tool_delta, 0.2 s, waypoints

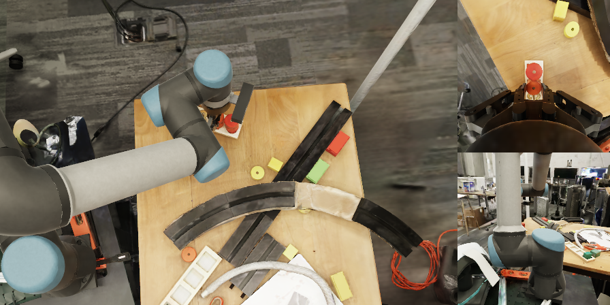R -25 1113 390, 1 100 0, -31 0 -95, 34. Camera 1181, 0 97 25, 100 0 0

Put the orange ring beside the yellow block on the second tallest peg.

R499501507500499500466
